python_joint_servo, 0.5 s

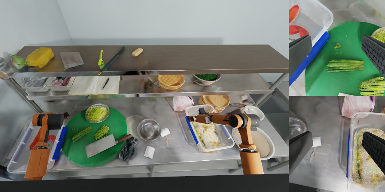R joints 110 -75 -89 -97 22 80 -11, 524 -334 291, 59 12 -80, 22 -98 2, 72. L joints -93 -99 90 -106 23 78 -38, 527 496 248, 49 25 -83, 63 -77 14, 72. Torso joints 210. Base. Camera 58 1 1009, 66 -4 -75, -3 -100 2
right.servo_j([1.923, -1.314, -1.548, -1.684, 0.377, 1.400, -0.199])
right.gripper.move(0.072)
left.servo_j([-1.624, -1.720, 1.577, -1.856, 0.399, 1.369, -0.671])
left.gripper.move(0.072)
torso.move(0.210)
base.move(0.000, 0.000, 0.000)

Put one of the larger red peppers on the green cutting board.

right.servo_j([1.950, -1.306, -1.584, -1.899, 0.440, 1.788, -0.214])
left.servo_j([-1.987, -1.655, 1.333, -1.619, 0.408, 1.744, -0.973])
